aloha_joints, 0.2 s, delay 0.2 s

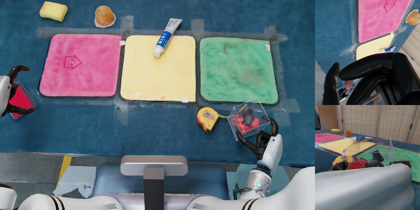R joints -12 -122 7 -71 -77 95 22, 282 -287 77, 87 49 -7, 50 -87 6, 87, tips -13 78 142, -19 150 150, -26 80 93, -40 82 78, -56 82 70. L joints -5 -66 -4 -104 85 86 7, 331 359 216, 46 -55 -70, 86 9 50, 101, tips 17 70 144, 29 160 145, 28 79 83, 42 83 73, 66 79 80. Camera -3 -16 874, 41 2 -91, 2 -100 -2
[-0.081, -1.148, -0.063, -1.806, 1.478, 1.500, 0.123, 1.00, 0.017, 0.070, 0.144, 0.029, 0.160, 0.145, 0.028, 0.079, 0.083, 0.042, 0.083, 0.073, 0.066, 0.079, 0.080, -0.209, -2.126, 0.124, -1.231, -1.335, 1.650, 0.387, 0.85, -0.013, 0.078, 0.142, -0.019, 0.150, 0.150, -0.026, 0.080, 0.093, -0.040, 0.082, 0.078, -0.056, 0.082, 0.070]

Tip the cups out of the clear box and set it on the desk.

[-0.081, -1.148, -0.063, -1.806, 1.478, 1.500, 0.123, 1.00, 0.017, 0.070, 0.144, 0.029, 0.160, 0.145, 0.028, 0.079, 0.083, 0.042, 0.083, 0.073, 0.066, 0.079, 0.080, -0.216, -2.029, 0.108, -1.469, -1.348, 1.696, 0.255, 0.58, -0.013, 0.078, 0.142, -0.019, 0.150, 0.150, -0.026, 0.080, 0.093, -0.040, 0.082, 0.078, -0.056, 0.082, 0.070]
